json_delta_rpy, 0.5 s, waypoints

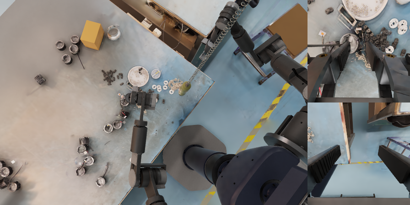R 447 -418 115, -6 -1 -100, -2 -100 1, 74. L 592 -3 66, 12 -12 -99, -70 -71 0, 34. Camera 398 109 1376, 8 -11 -99, -76 -65 1

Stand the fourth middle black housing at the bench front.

{"right": {"position": {"x": 0.9, "y": -2.0, "z": 0.0}}, "left": {"position": {"x": 2.7, "y": -2.4, "z": -26.1}, "rotation": {"roll": 0.1, "pitch": 0.0, "yaw": 0.1}, "grip": 0.47}}
